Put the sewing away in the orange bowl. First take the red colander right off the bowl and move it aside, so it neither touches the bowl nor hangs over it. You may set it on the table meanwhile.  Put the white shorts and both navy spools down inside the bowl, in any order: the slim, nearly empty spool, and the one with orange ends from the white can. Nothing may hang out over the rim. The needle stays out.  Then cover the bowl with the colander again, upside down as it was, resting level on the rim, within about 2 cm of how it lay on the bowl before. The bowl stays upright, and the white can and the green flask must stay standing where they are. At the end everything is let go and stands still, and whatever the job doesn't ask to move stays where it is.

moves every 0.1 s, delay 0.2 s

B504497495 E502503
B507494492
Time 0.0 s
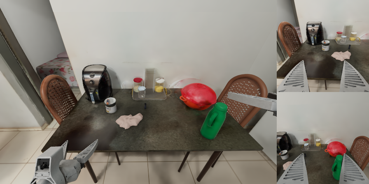C533 R586546325497535593600502503119e611570193 L437612325497537593600498504119e441558163 E500533

B511491489
B514488488
B516486487
B517485487
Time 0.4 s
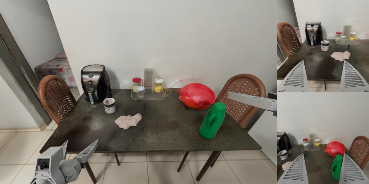C533 R586546325497535593600502503119e611570193 L437612325497537593600498504119e441558162 E500533

B518485486
B518485487
B518485487
B518485487
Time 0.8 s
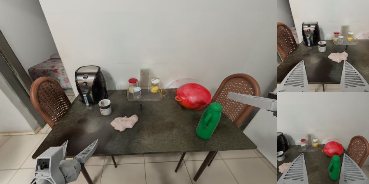C532 R590549329498535593600502502119e614572197 L440614330498537593600498503119e443560167 E500533

B517485486
B517485486
B517485486
B517485487
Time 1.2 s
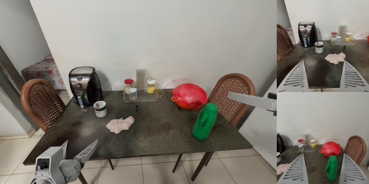C532 R589549325499535594600502500119e610573193 L439614328499537593600498501119e440560166 E500533

B518486487
B518486487
B518486487
B518485487
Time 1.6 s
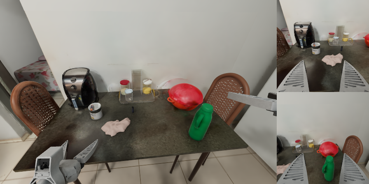C532 R590545321498535594600502501119e612569189 L440610324499537593600498502119e441556162 E500533

B517485487
B517485487
B517485487
B518485487
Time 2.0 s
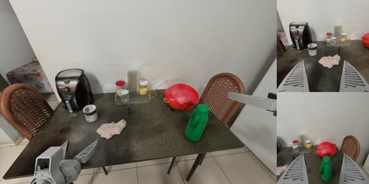C532 R585547326498535593600502501119e608571194 L436612328499537593600498502119e438558166 E500533

B518485487
B518486487
B518486486
B518486486
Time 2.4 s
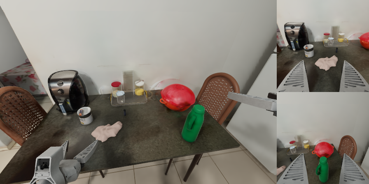C532 R591550328498535593600502502119e614574196 L442615330498537593600498503119e444561167 E500533

B517485487
B517485487
B517485487
B518485487
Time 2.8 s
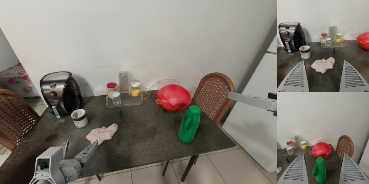C532 R587551325499535593600502501119e609574193 L437616328499537593600498502119e438562166 E500533

B518486487
B518486487
B518486487
B518486487
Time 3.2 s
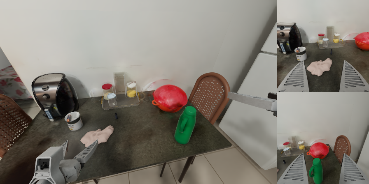C532 R589549326498535593600502501119e611572194 L439614329499537593600498502119e441560166 E500533

B518485487
B518485487
B518485487
B518485486
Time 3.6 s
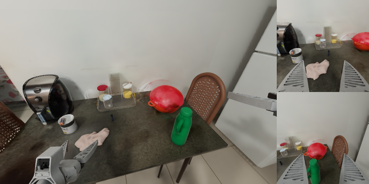C532 R588548327498535593600502501119e611572195 L439613330499537593600498502119e440559167 E500533

B517486486
B517486487
B517486487
B518486487
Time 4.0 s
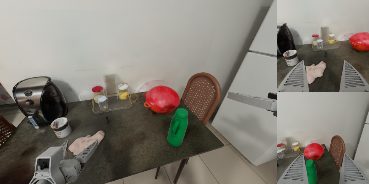C532 R591546326498535593600502501119e614569194 L442611329499537593600498502119e443557166 E500533

B518486487
B518486487
B518485487
B518485487
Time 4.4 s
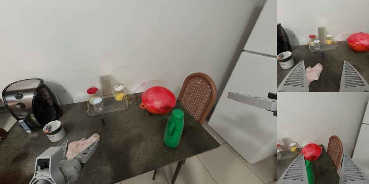C532 R591550326498535593600502501119e614574194 L442616328499537593600498502119e444561166 E500533

B518485487
B518486487
B518486487
B518486486
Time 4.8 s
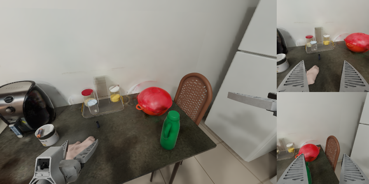C532 R591550331498535593600502502119e615573199 L441615332498537593600498503119e444561170 E500533

B518486486
B518486487
B518486487
B518486487
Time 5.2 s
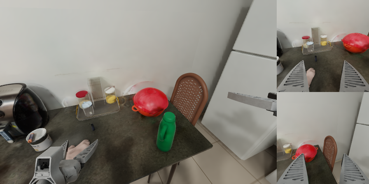C532 R590549326498535593600502502119e613573194 L440615328498537593600498503119e443561165 E500533

B518486487
B517486486
B518486487
B518486487
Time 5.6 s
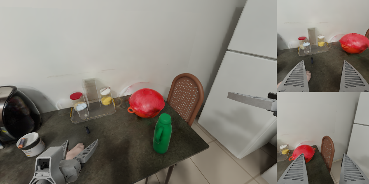C534 R585549323498535593600502501119e608572191 L436614326499537593600498502119e437560163 E500533

B518486487
B518486487
B518486486
B518486486
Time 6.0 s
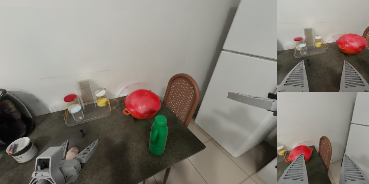C533 R588550326498535593600502502119e611574194 L438616328498537593600498503119e441562165 E500533

B518486487
B518486487
B518486487
B518486487
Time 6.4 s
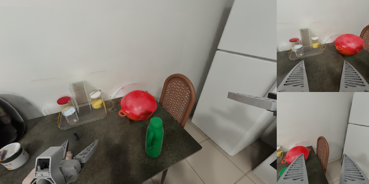C533 R591551327497535593600502503119e616575196 L441616327497537593600498504119e446562165 E500533

B518486487
B518486487
B518486487
B518486487
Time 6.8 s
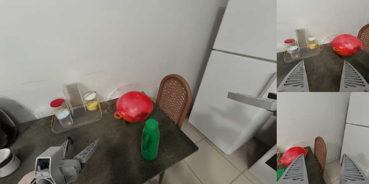C533 R589546320498535593600502501119e612570188 L440612323499537593600498502119e442557160 E500533

B518486487
B518486487
B518486487
B518486486
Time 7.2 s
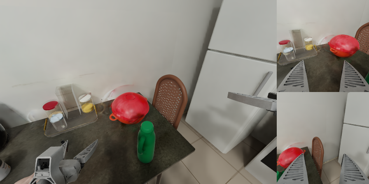C532 R587550325499535594600502501119e608574193 L437615328499537593600498501119e438561166 E500533

B518486487
B518486487
B518486487
B514489490
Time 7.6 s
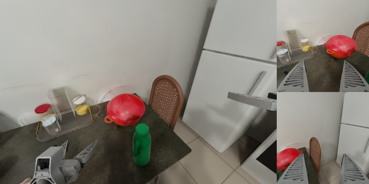C532 R590550331498535593600502501119e612574199 L440616333499537593600498502119e442562171 E500533

B510493494
B506496497
hold
hold
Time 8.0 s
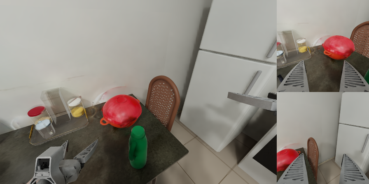C532 R588550326498535593600502502119e611574194 L438615328498537593600498503119e441561165 E500533

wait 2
R497504503499499502500 L495503499
R495507505499498504500 L490505498499499500500
R489516511497495509500 L478511495497498500489
R483523515496493514500 L468515493496497500489
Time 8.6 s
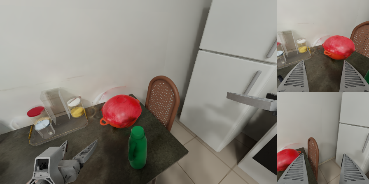C533 R586550326496536593600503503119e610573194 L436615326497537593600499503119e440560164 E500533

R477529520496491518500 L463518491496497499485e491499501
R474533523495491520500 L461519491496497499491e487499502
R472536524495491521495 L462520491495498499486
R471537525495491521495 L462519491495498498491
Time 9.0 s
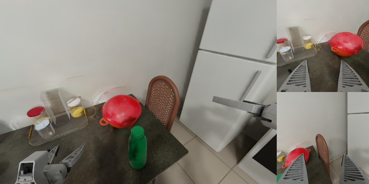C533 R579559331481539590597521512119e609578198 L424619323494541591600499507102e440559164 E500533

R469540527495491521495 L461518491495497498486
R467542528494492522500e486521518 L461518492495497498491
R466542529494493522500e486518518 L461518492494498498486
R467543529494493521500 L461517492494498498490
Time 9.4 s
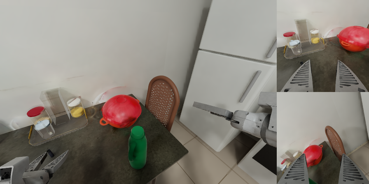C533 R566576341457537582584550521113e603589207 L407626319491547588599498511083e436560165 E500533

R466543530494494521495 L461516492494497498485
R466542531494495520495 L461516492494497498491
R466542531494495520496 L462515492494497497487
R466541531494496519500 L464514493494498497492
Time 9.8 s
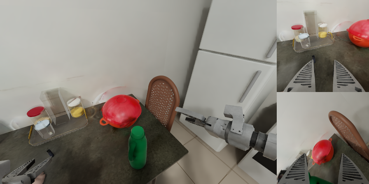C533 R551594352438528573562575523108e597597215 L391632315489554583599497515062e430563167 E500533

R465542531494496518500 L475510496495499498493
R464541531493496518500 L485506498497499499500
R463541531492497517495 L494503500
R462541532492498517495 L498502500
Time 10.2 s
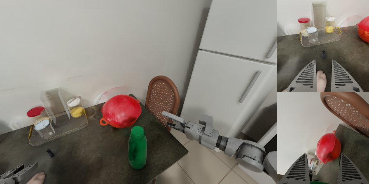C533 R534615364425515565534592518105e588605229 L376638312488562578598496519047e422564171 E500533

R461540530492499516495
R461539530492499515500
R465531527494499512500
R468523525495500509500
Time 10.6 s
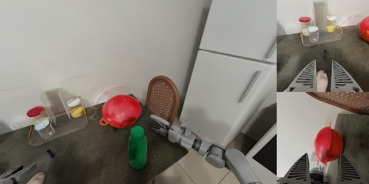C533 R518633374421504561510599507097e578608245 L375638312487562577598495520047e422565171 E500533

R476511520497500505500
R482504514
R491501508
R495502502
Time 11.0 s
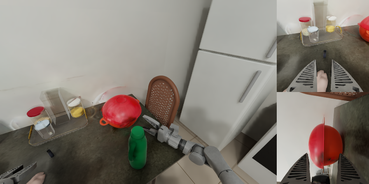C533 R507641383420499560499600501097e570608258 L375638312488562577598495520047e421565171 E500533

R498502499
R498503498
R498503498
R498503498
R498502499
hold
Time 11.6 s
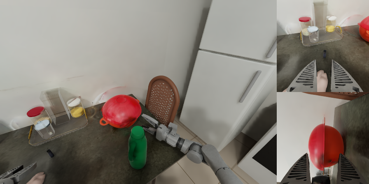C533 R506641384420499560499600501097e569607260 L375638312488562577598495520047e421565171 E500533

hold
R495501503500500500475
R491501506500500500475
R488499509500500500461
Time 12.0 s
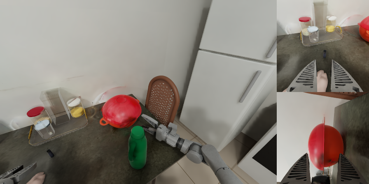C533 R505641384420499560499600501089e569607260 L375638312488562577598495520047e421565171 E500533

R487498510500500500474
R487498510500500500464
R487498510500500500479
R491499508500500500486
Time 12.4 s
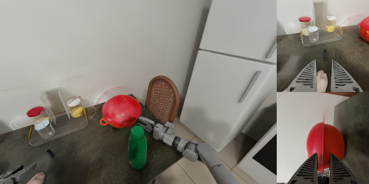C533 R500641387420499560500600501033e567607262 L375638312488562577598495520047e421565171 E500533

R494499506
R496499505500500500495
R496499504
R497499503
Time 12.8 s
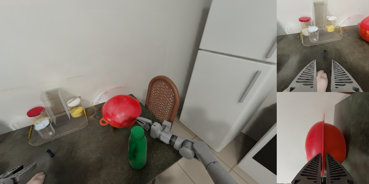C533 R497641389420499560500600501012e565606265 L375638312488562577598495520047e421565171 E500533

R498499503
R499499502500500500491
R499499502500500500491
R499499502
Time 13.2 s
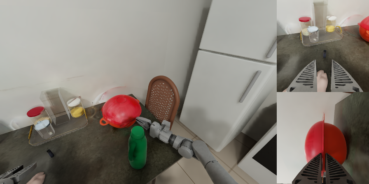C533 R496641390420499560500600501006e564606266 L375638312488562577598495520047e421565171 E500533

hold
hold
hold
hold
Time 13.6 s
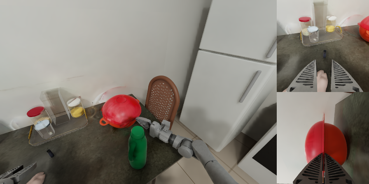C533 R496641390420499560500600501003e564606266 L375638312488562577598495520047e421565171 E500533

hold
R500497500
R500494500
R500487499
R502480500
R502477500
R501478499
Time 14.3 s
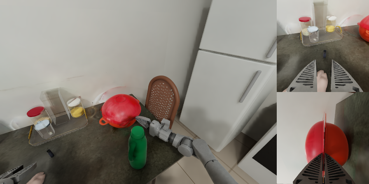C533 R495638390420500560501600500003e564606265 L375638312488562577598495520047e421565171 E500533

R501483499
R501488499
R502494500
R503497500
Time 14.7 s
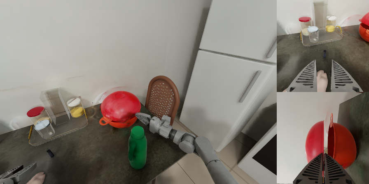C533 R495631390420500560500600501003e563607262 L375638312488562577598495520047e421565171 E500533

R503498500
R503498500
R503498500
R503498500
R502499500
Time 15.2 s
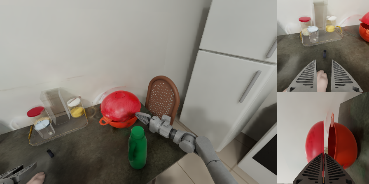C533 R495630390420500560500600501003e563607262 L375638312488562577598495520047e421565171 E500533

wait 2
R502495500
R502491499
R504483496501500501498
R506475493501500502498
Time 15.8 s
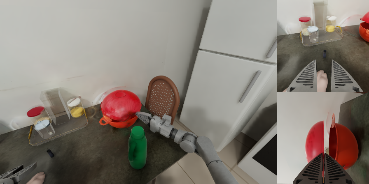C533 R496629390420499560500600501003e564607261 L375638312488562577598495520047e421565171 E500533

R507463490502499502498
R507456486502499502498
R506450482502499502498
R503449478502499502498
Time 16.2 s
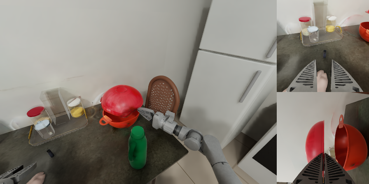C533 R500616388420496560497600503003e564608258 L375638312488562577598495520047e421565171 E500533

R498451472
R495453468501500502498
R491459463
R488464461501501501498
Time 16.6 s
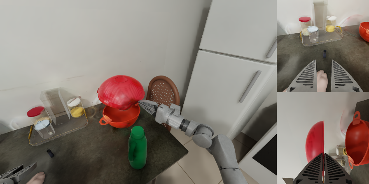C533 R501594378419492559494600505003e562609250 L375638312488562577598495520047e421565171 E500533

R484471456
R480476452499501500498
R476485449
R475491448498501499498
